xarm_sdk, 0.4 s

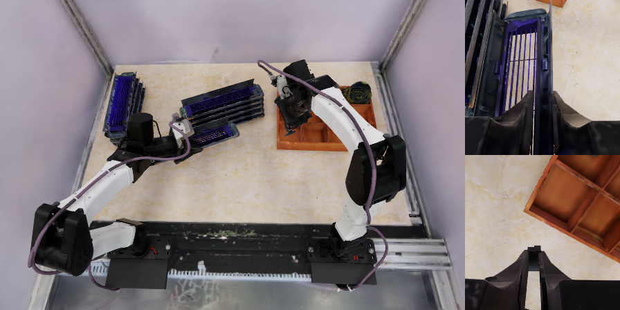R 352 -158 156, 35 21 -91, 45 -89 -4, 11. L 279 123 160, 40 -84 -36, -91 -40 -8, 18. Camera -184 -40 956, 48 6 -88, 3 -100 -6
right.set_servo_cartesian([351.9, -158.5, 156.4, -177.8, -24.1, 25.5])
right.set_gripper_position(108)
left.set_servo_cartesian([278.6, 123.2, 159.9, -167.1, -68.4, -78.3])
left.set_gripper_position(177)

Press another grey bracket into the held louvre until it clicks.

right.set_servo_cartesian([342.0, -109.9, 163.8, -179.9, -26.6, 16.4])
right.set_gripper_position(52)
left.set_servo_cartesian([280.5, 102.9, 145.3, -153.3, -70.0, -101.0])
left.set_gripper_position(0)
